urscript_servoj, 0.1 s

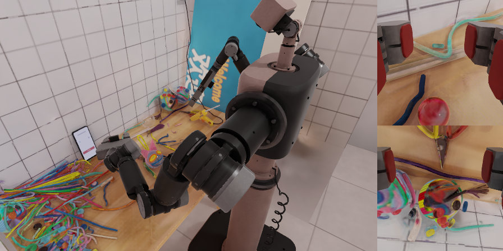R joints -53 97 -110 109 3 -117 8, 557 -351 105, 47 12 -87, -25 97 0, 106. L joints -112 -92 117 -70 -36 27 26, 703 129 44, 71 -59 -39, -62 -78 4, 66. Camera -169 702 788, 49 -67 -56, -81 -59 0
servoj([-0.9237, 1.6889, -1.9188, 1.8993, 0.0590, -2.0413, 0.1351]) # right
rq_move(0) # right
servoj([-1.9531, -1.6144, 2.0432, -1.2258, -0.6259, 0.4763, 0.4522]) # left
rq_move(96) # left

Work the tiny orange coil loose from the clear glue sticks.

servoj([-1.9722, -1.5597, 2.0876, -1.1801, -0.8225, 0.4146, 0.5837]) # left
rq_move(95) # left
